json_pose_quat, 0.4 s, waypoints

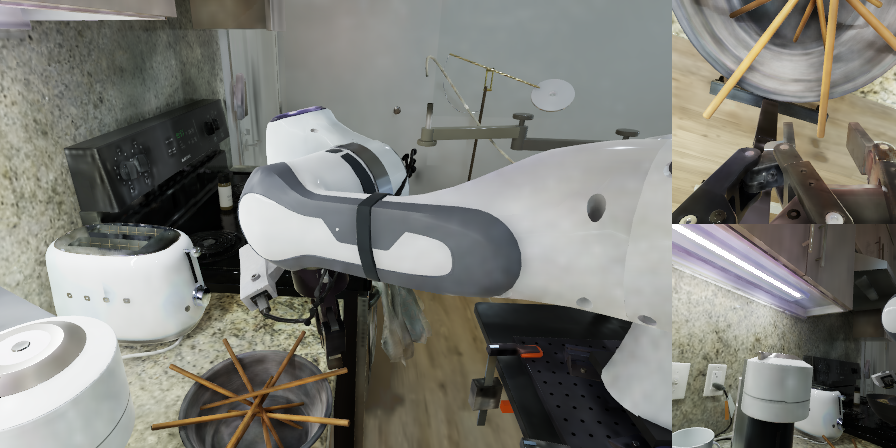R 493 12 70, -10 1 -99, 27 -96 -3, 44. Camera 462 489 491, 4 -91 -41, -100 -5 0
{"arm": {"position": [0.493, 0.012, 0.070], "rotation": [0.010, -0.989, -0.136, 0.049], "gripper": 0.044}}

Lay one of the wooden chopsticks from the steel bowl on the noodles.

{"arm": {"position": [0.483, 0.003, 0.020], "rotation": [-0.003, -0.992, -0.118, 0.041]}}
